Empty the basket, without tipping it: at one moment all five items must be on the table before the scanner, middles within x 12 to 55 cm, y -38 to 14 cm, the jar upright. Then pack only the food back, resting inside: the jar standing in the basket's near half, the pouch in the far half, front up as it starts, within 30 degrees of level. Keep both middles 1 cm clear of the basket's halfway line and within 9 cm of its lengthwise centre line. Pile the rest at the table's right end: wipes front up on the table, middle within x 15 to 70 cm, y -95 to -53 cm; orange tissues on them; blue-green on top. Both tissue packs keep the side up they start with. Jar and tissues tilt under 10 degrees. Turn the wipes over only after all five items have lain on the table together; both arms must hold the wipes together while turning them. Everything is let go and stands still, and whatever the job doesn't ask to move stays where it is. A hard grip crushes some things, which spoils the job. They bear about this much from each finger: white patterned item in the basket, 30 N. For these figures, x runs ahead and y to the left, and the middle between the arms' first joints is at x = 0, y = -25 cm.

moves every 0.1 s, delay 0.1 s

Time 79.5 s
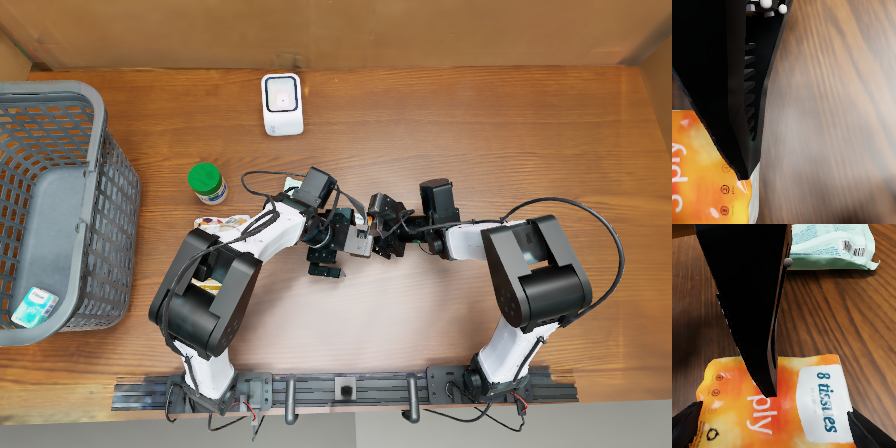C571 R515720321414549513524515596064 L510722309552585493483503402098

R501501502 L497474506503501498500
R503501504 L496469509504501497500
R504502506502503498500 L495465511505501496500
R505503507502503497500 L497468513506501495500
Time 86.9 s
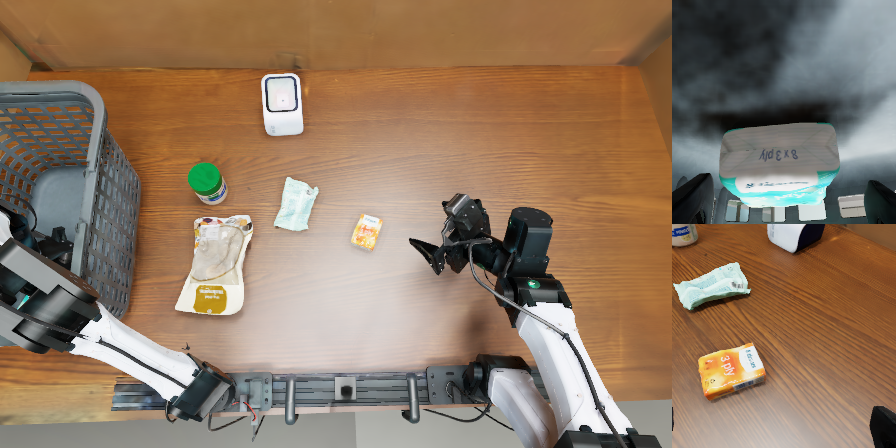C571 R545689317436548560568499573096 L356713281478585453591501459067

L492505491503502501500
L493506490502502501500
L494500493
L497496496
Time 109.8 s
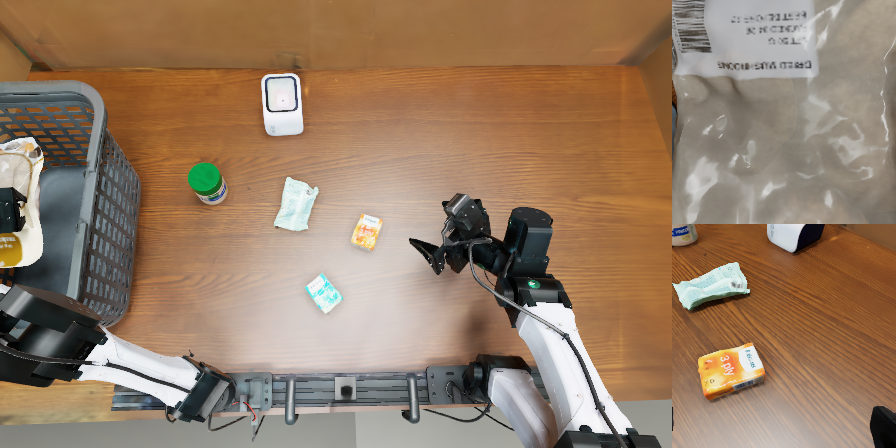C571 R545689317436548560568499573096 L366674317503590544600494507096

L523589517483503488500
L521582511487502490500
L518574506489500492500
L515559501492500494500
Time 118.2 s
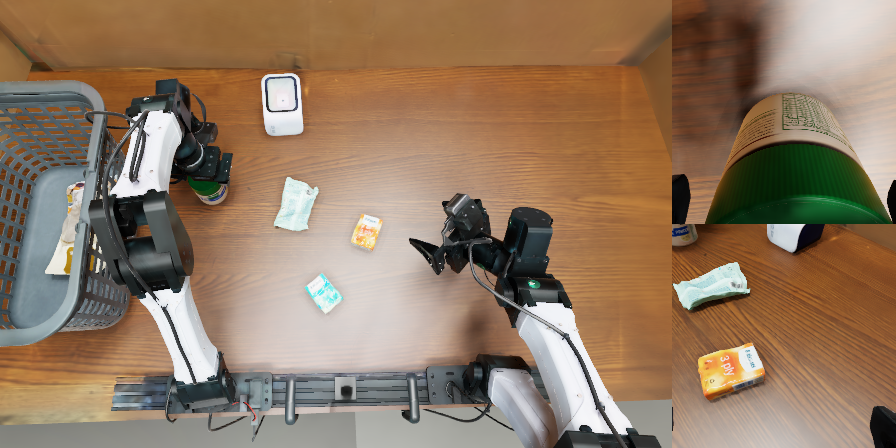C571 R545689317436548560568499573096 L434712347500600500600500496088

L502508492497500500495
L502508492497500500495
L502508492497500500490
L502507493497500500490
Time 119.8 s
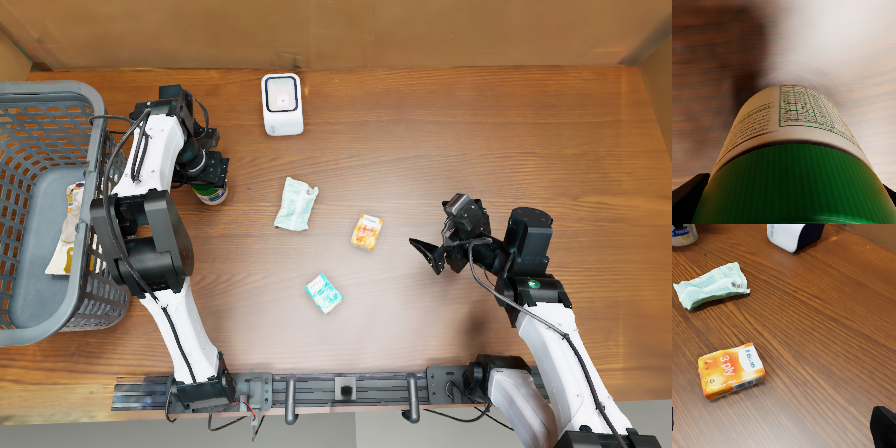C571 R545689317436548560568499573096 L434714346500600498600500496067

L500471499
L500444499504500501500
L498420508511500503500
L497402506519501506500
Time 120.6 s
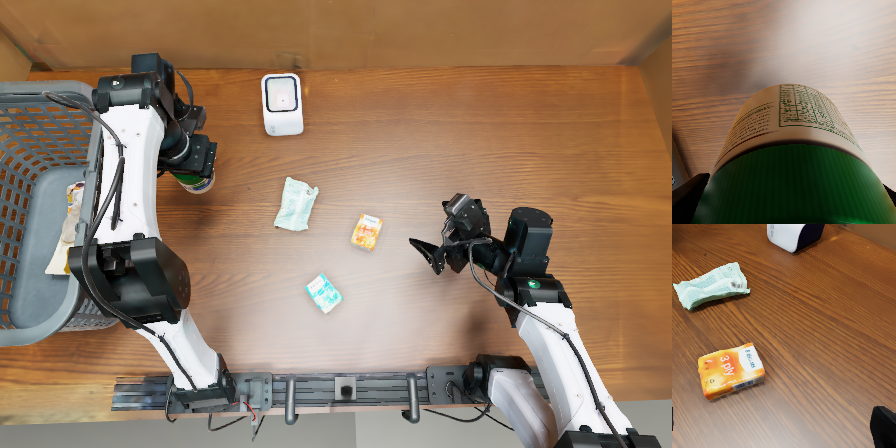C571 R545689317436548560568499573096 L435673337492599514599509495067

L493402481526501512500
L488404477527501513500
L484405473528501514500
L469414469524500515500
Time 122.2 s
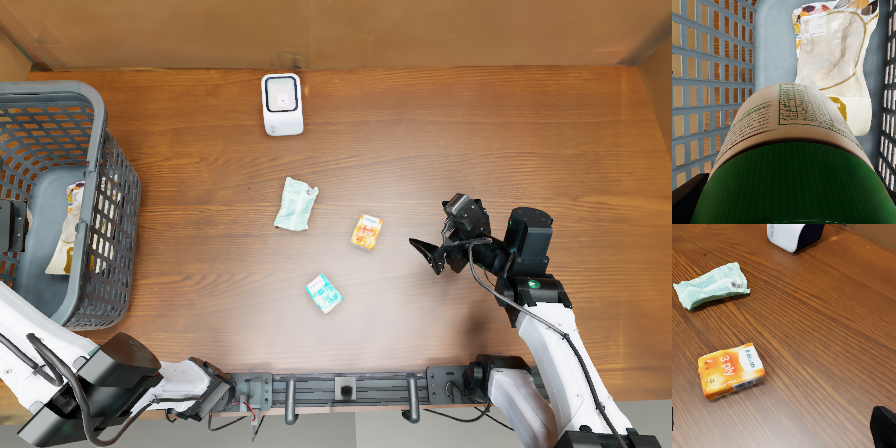C571 R545689317436548560568499573096 L379657298472592526596527508067

L484555474487501489500
L483538475487500488500
L482529475485500486500
L483524476486500486500
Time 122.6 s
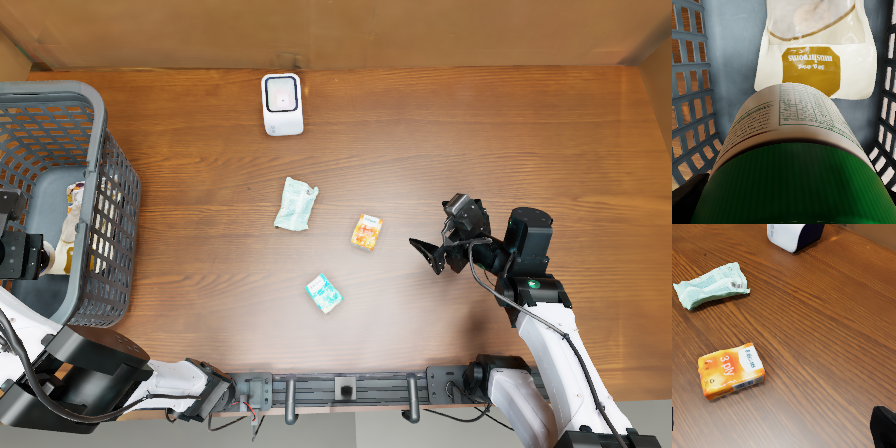C571 R545689317436548560568499573096 L377673289491599507600508505067

L478517481489500490500
L480524486493501494500
L483536490496501496500
L488527493
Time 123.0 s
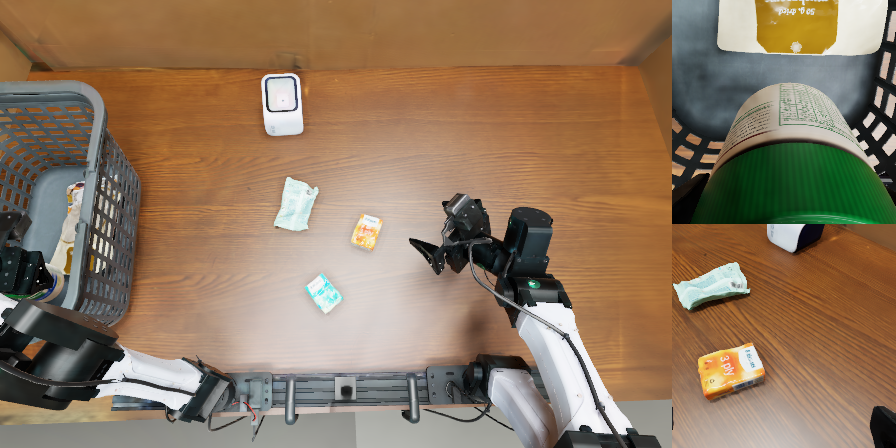C571 R545689317436548560568499573096 L373682285499600499600501505067

L495516492498500497500
L494504495
L494501496
L494501496
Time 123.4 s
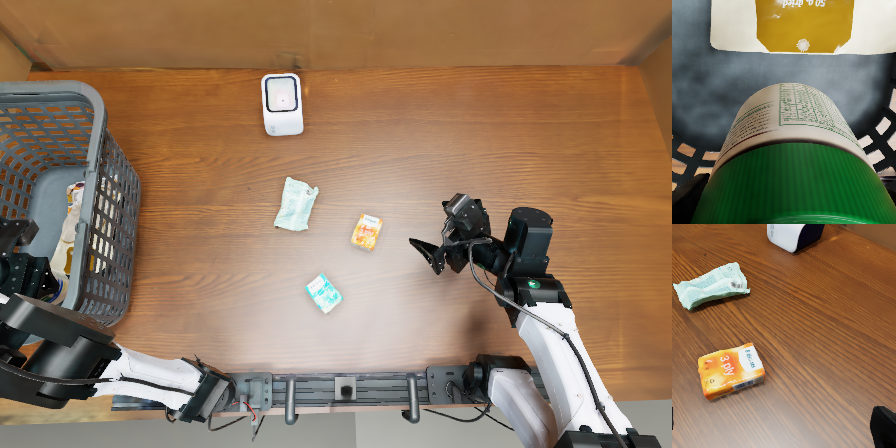C571 R545689317436548560568499573096 L373685284501600498600499505067

L494501496
L495500497
L496501499
L497500501
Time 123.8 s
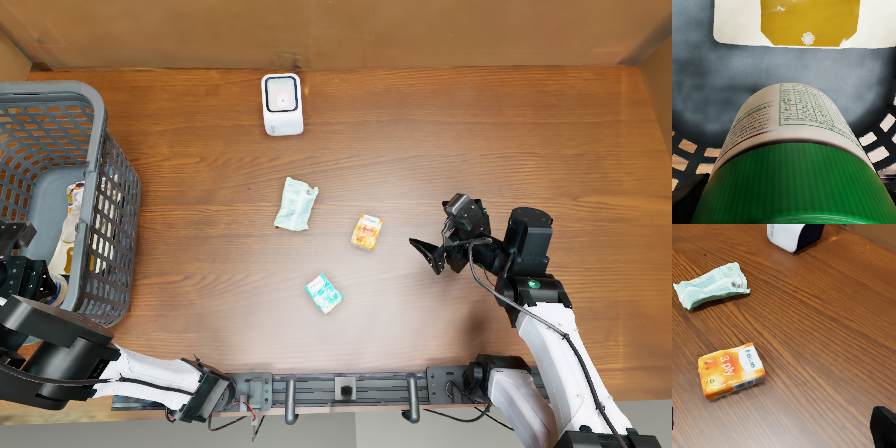C571 R545689317436548560568499573096 L373685283501600497600499505067

L498499502
L498498502
L498497501
L498497501
L498497502
L498497502
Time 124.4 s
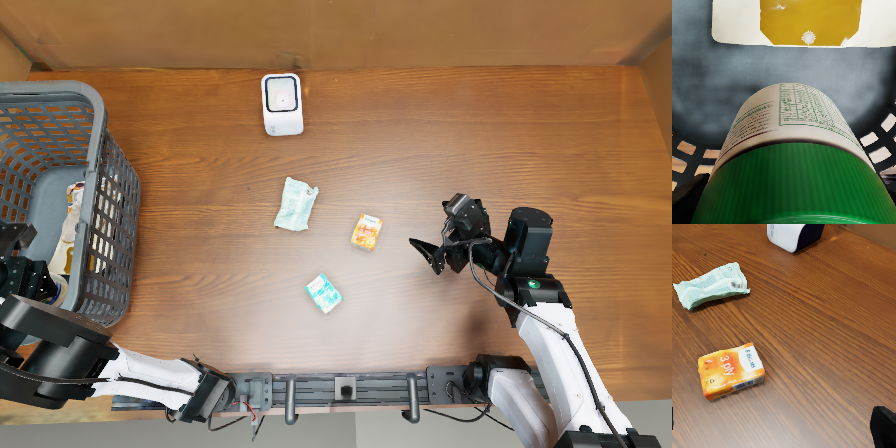C571 R545689317436548560568499573096 L372685283501600498600499505067

L499498501
hold
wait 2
L500514500
L500528500
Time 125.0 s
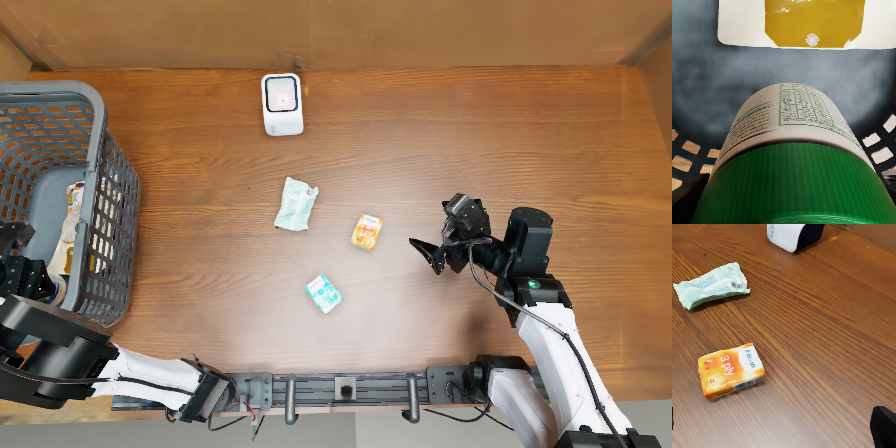C571 R545689317436548560568499573096 L371685284499600499600501505067

L504541498
L510545494497501495500
L510540494498501496500
L510538494498501496500
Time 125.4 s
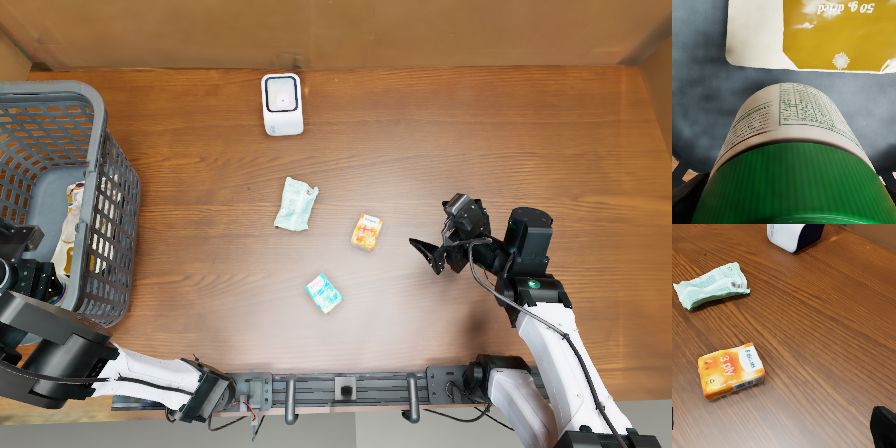C571 R545689317436548560568499573096 L369698285497600500600503504067

L511533493497500495500
L511529493497500495500
L510521494498500496500
L510514494498500496500
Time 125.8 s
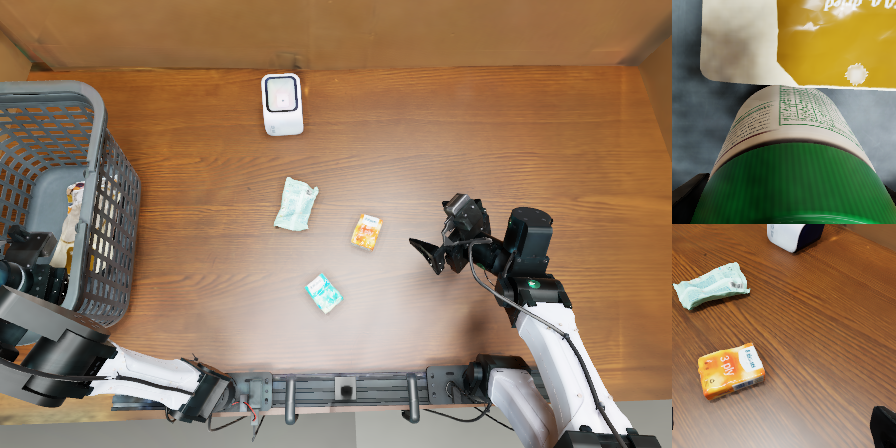C571 R545689317436548560568499573096 L370704285498600500600502504067

L509510494498500496500
L509509495498500497500
L509509495498500497500
L509509495498500497500
L507506496499500497500
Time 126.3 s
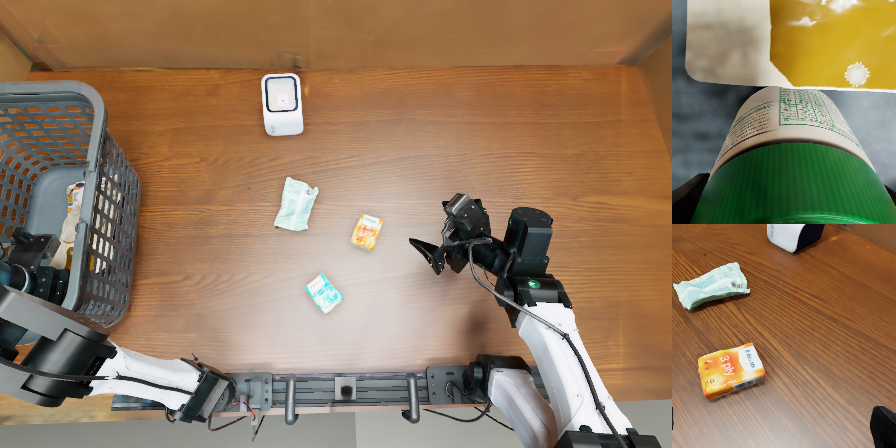C571 R545689317436548560568499573096 L371705284500600499600500504067

L504503498
L502502499
L502501499
hold
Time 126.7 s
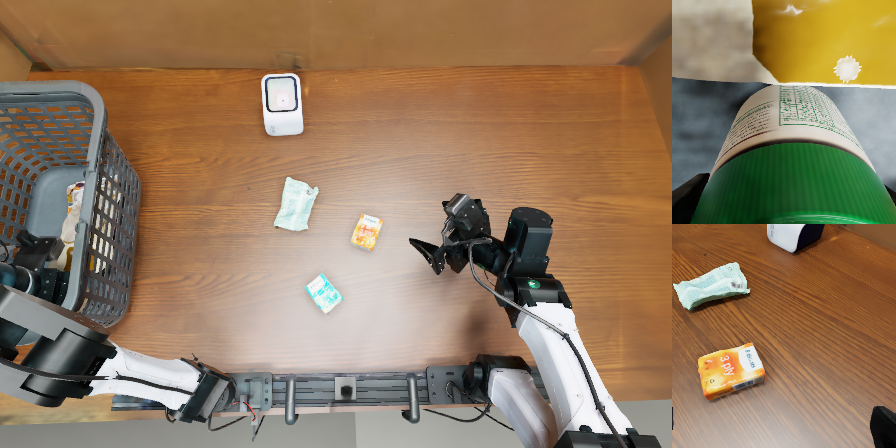C571 R545689317436548560568499573096 L372706283501600498600499504067

hold
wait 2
L501500501500500500521
L501500501500500500521
L501500500500500500512
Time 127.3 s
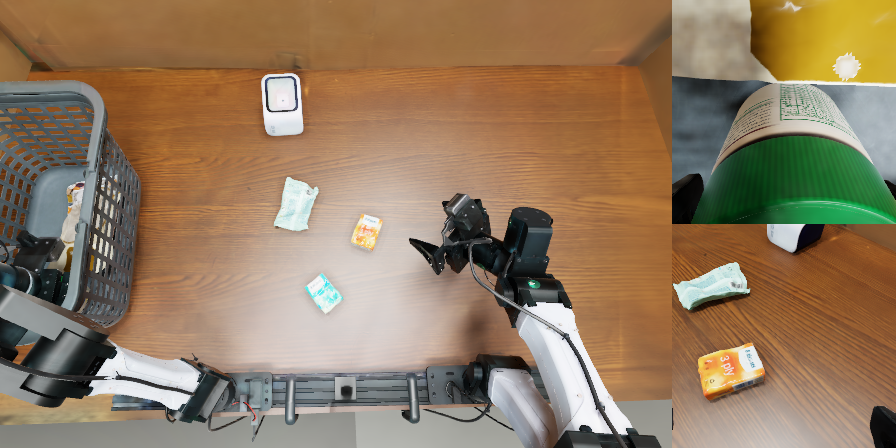C571 R545689317436548560568499573096 L372706283501600498600499504087

hold
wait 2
L497481503
L495463505
L489437513505500505500
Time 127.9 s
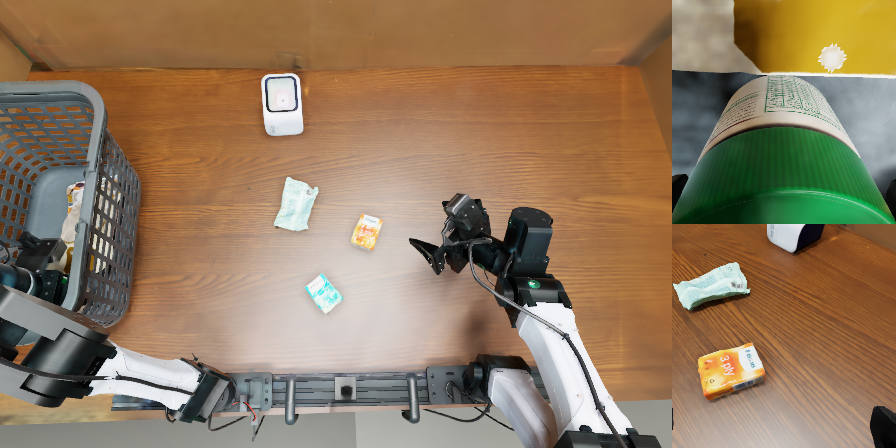C571 R545689317436548560568499573096 L374703282505600495600495504087

L485422520510500510500
L494415524515500513500
L501410528520500516500
L510406530524499518500
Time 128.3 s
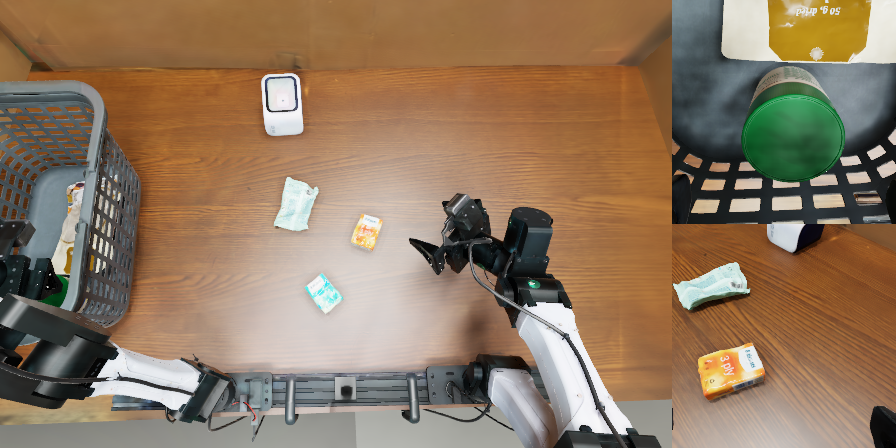C571 R545689317436548560568499573096 L371677287495600508600505505087

L516405533526499518500
L524409534525500515505
L529413533525500513505
L536428531522501510500
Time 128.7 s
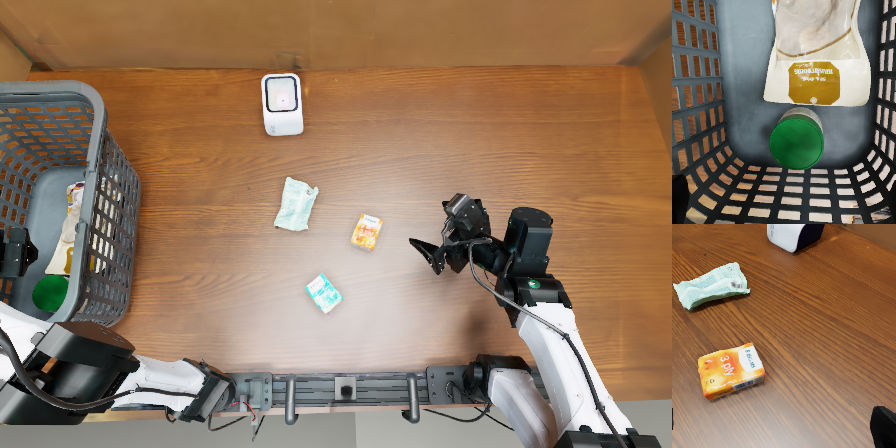C571 R545689317436548560568499573096 L378651297480593532598520506091

L542441527519501507500
L557459525514502503500
L566472524511502501500
L576489522508503498500
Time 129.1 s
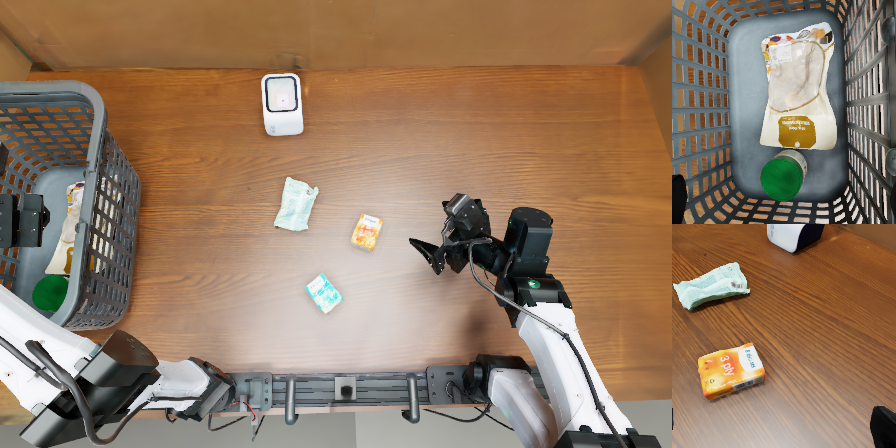C571 R545689317436548560568499573096 L397640307480586546597523501091

L576503520505502496500
L573516518501501495500
L570523517500499495500
L566531515500498495500
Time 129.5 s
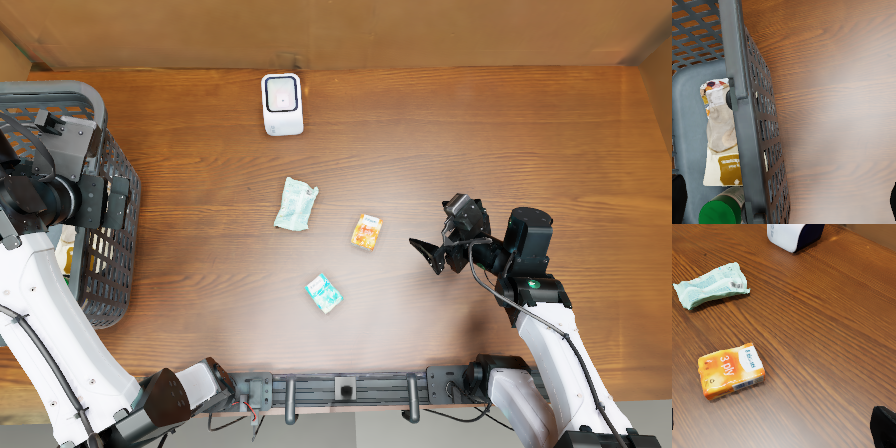C571 R545689317436548560568499573096 L422645314489586549598518490091

L562535513500498495500
L558541512499497494500
L556544512499498494500
L555548512499498495500
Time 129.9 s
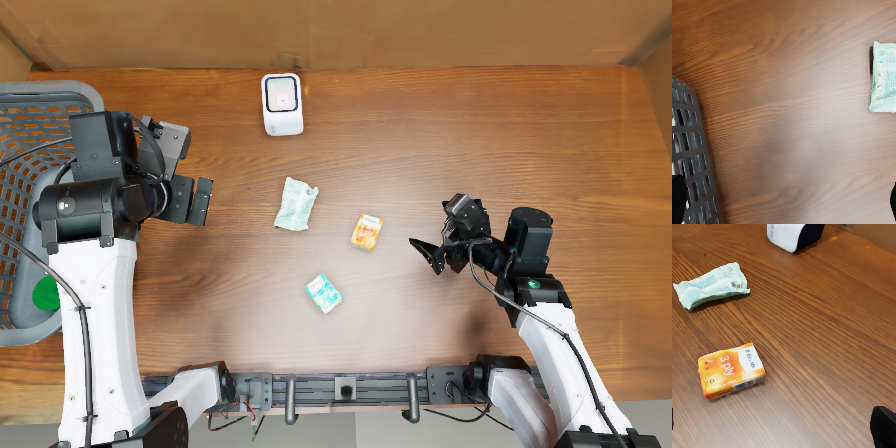C571 R545689317436548560568499573096 L448663321500588548598510482091

L554548511499498495500
L553549511499498495500
L552552512499498495500
L549560514497498496500
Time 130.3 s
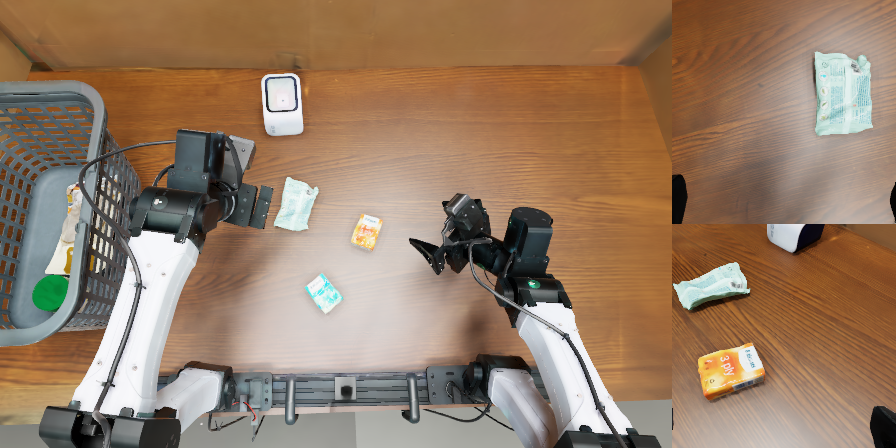C571 R545689317436548560568499573096 L466677326508587549597504477091

L547564514497498497500
L534561517497497499500
L522556518497496500500
L508535513498495501500
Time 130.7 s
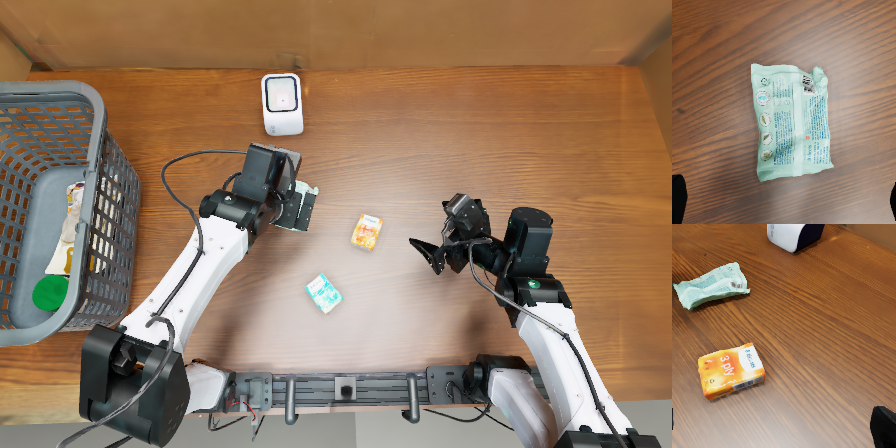C571 R545689317436548560568499573096 L480698332513587547597499475091

L502517505499496502500
L500502503501497502500
L501499503502498501500
L500500503502498502500
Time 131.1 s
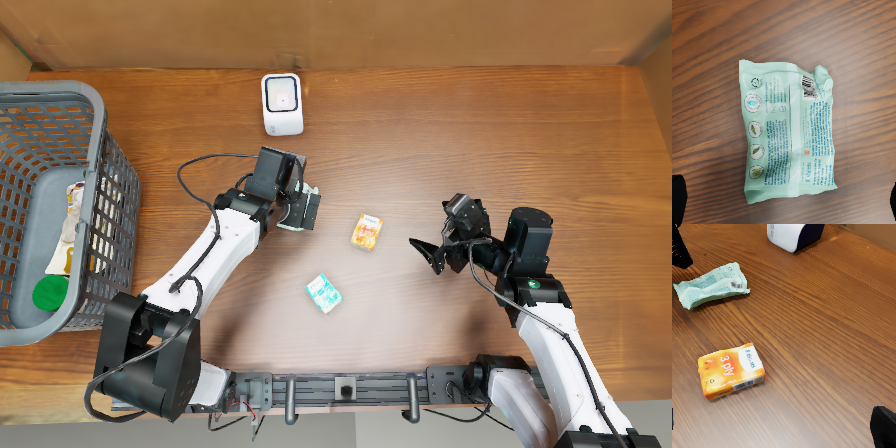C571 R545689317436548560568499573096 L480702332512589545597499476091

L500500502502498502500
hold
hold
hold
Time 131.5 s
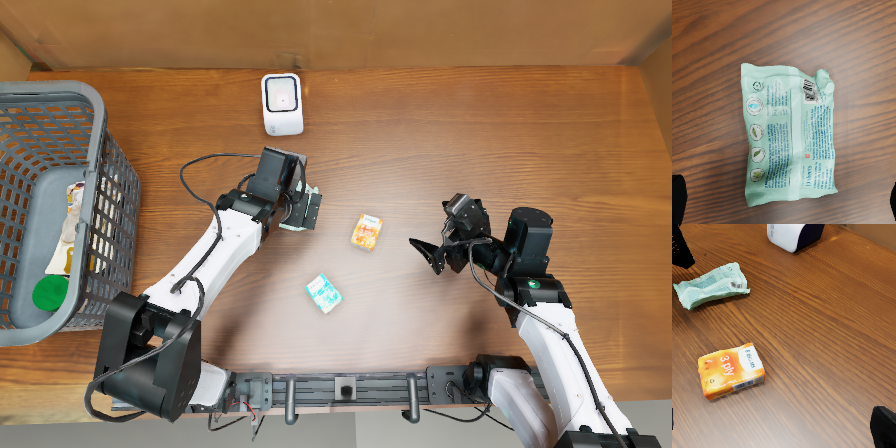C571 R545689317436548560568499573096 L480702333510588547598501478091

hold
hold
hold
L504508505500502499500
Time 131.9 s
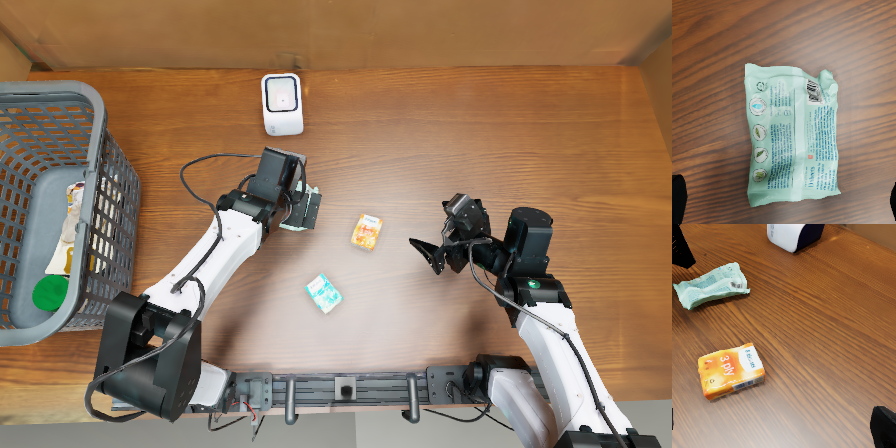C571 R545689317436548560568499573096 L480702333510588547598501478091

L506516509500503499500
L507523510498504500500
L506526508497504500500
L506525510498504500500
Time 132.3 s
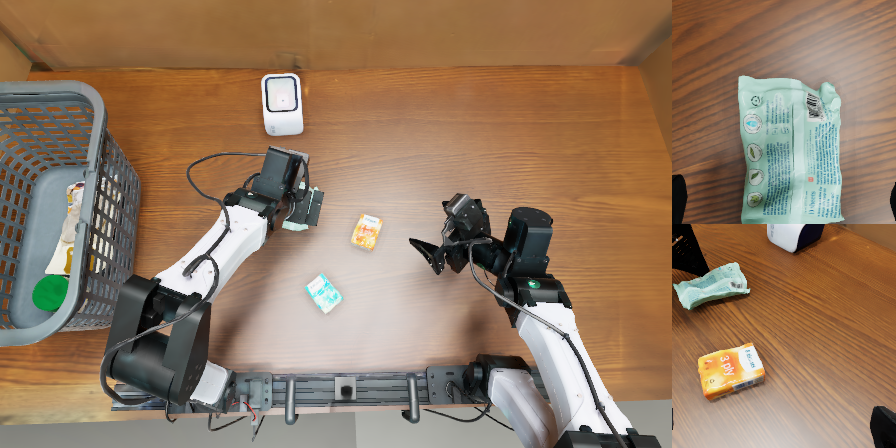C571 R545689317436548560568499573096 L482708337510588547598501478091

L505523511499503500500
L504523511499503500500
L504522511
L504520511
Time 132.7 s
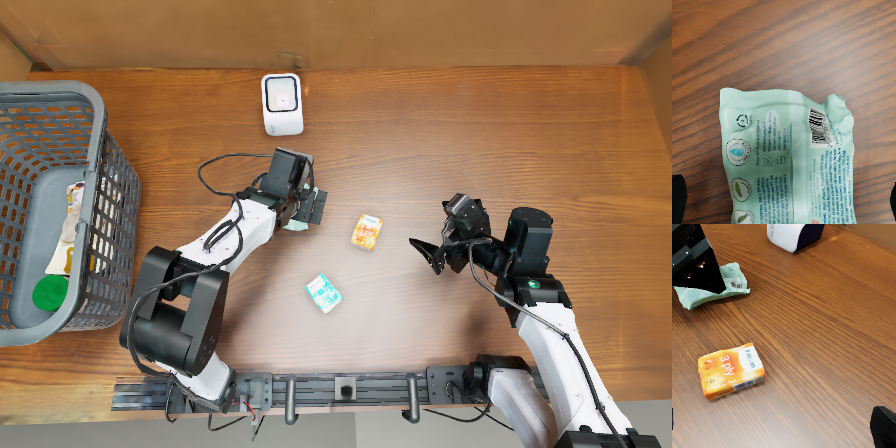C571 R545689317436548560568499573096 L483718341510588547597501477091

L504519511
L504515512
L504512513
L505504512
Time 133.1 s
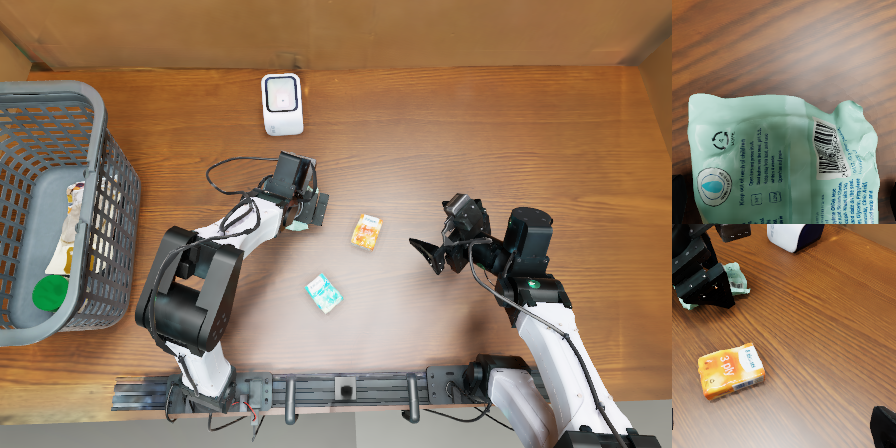C571 R545689317436548560568499573096 L484724343510588546597501477091

L504501509
L503500506500502500495
L502501506500502500495
L501500506500502500492
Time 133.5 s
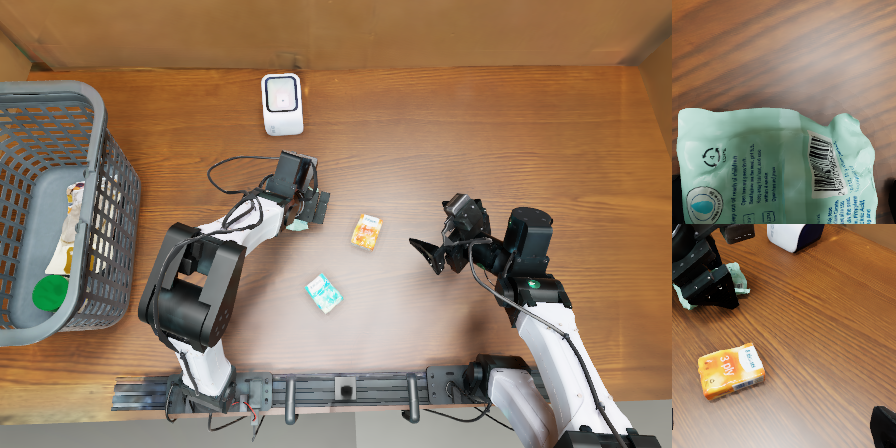C571 R545689317436548560568499573096 L485724343511588546597500476088

L500500507500502500492
L501500505500502500492
L500500503500501500492
L499500501500500500492
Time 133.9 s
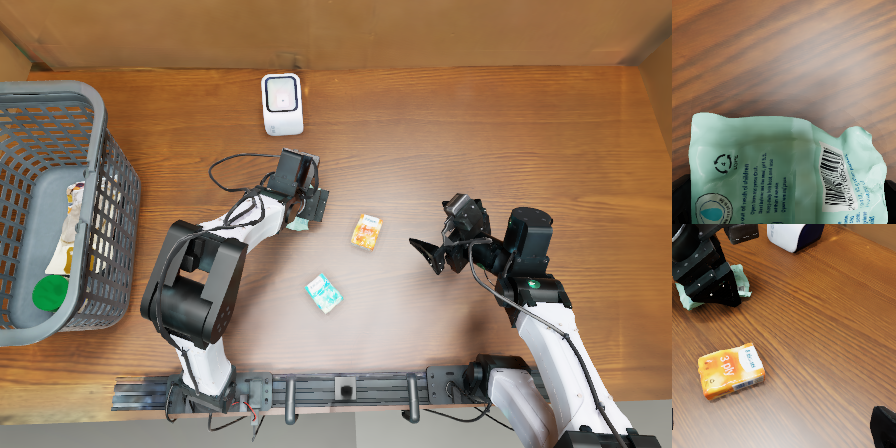C571 R545689317436548560568499573096 L486724344512588546597500474075

L498500501500500500492
L497500501500499500492
L497500501500499501492
L497500501500499501495
